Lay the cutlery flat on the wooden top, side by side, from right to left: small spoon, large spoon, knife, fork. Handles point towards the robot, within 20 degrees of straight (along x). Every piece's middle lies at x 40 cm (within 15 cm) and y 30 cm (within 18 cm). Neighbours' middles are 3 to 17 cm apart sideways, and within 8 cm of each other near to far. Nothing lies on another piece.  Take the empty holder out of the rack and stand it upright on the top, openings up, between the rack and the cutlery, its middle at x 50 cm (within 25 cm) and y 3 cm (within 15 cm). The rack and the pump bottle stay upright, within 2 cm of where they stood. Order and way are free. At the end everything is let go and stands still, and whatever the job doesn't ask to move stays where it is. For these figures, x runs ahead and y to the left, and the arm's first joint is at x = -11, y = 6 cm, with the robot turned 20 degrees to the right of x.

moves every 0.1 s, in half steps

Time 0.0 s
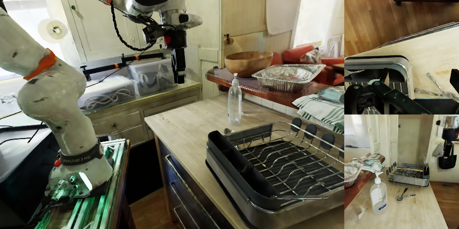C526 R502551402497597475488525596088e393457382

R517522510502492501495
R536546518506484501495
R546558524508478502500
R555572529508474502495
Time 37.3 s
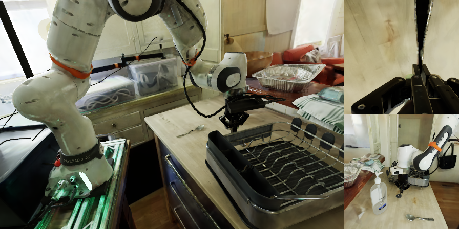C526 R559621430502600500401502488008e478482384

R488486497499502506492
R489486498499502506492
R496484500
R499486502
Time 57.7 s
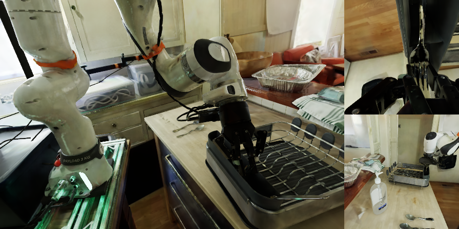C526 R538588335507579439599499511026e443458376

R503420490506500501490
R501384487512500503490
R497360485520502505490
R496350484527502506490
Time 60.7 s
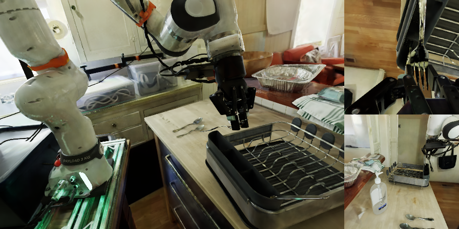C526 R537566353509591459587513548026e423454377

R474514602513450510490
R474516602513452510490
R475518603511454509490
R476520602512456507490
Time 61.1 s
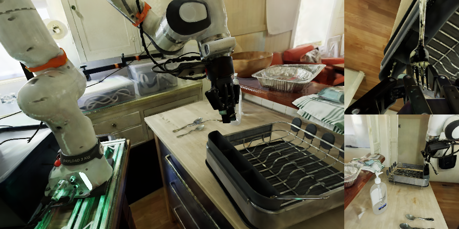C526 R534569368510594466572517567026e421454378

R476522602510458506490
R477522600510460506490
R476522599510462506490
R478524598510466506490
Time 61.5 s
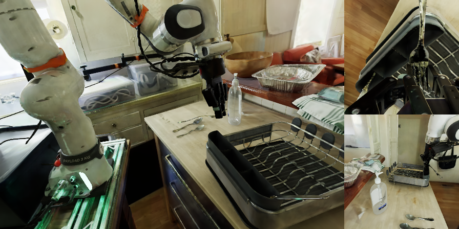C526 R532572382510595472556517581026e421454379

R478528598509468505490
R482532596509470505490
R484536597509472505490
R484540597509474505490
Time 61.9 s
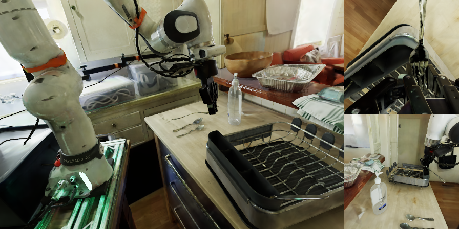C526 R529576396510597477543517589026e423454380

R486540596508476502490
R487540594508476502490
R489538595507478504490
R490538594507478504490
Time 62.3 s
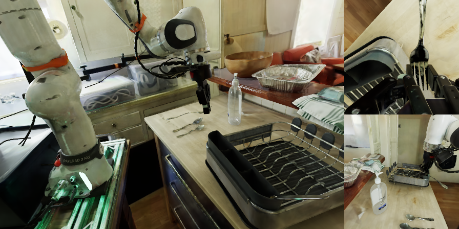C526 R526581410509598480531516594026e427454383

R494536595507478504490
R494536598507478504490
R495536596507480504490
R495538596507480504490
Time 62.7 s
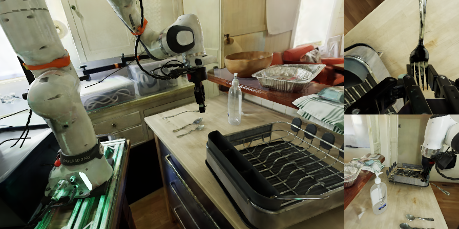C526 R523586424507598483520515597026e432455387

R497538597507480504490
R497538597507480504490
R497538597507478504490
R496538599507478504490
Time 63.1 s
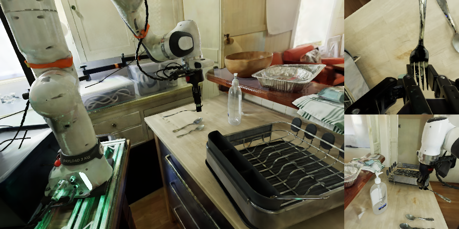C526 R521591438505599486509513599026e438458391

R496538599507480504490
R496538599507480504490
R496538599507480504490
R497538597507480504490
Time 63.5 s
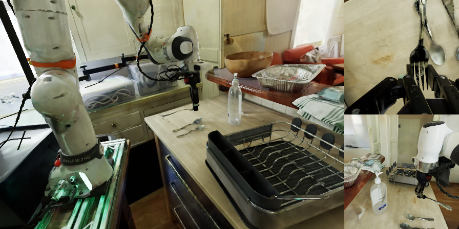C526 R519596452503599489498511599026e444461396

R497538597507480504490
R496538599507480504490
R497538597507480504490
R496540599507480504490
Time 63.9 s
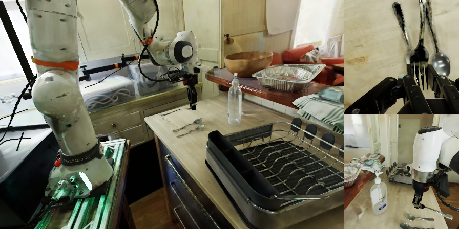C526 R517601465500600491487509599026e450465402

R496540599505480503490
R496540599505480503490
R496540599505480503490
R497540597505480503490
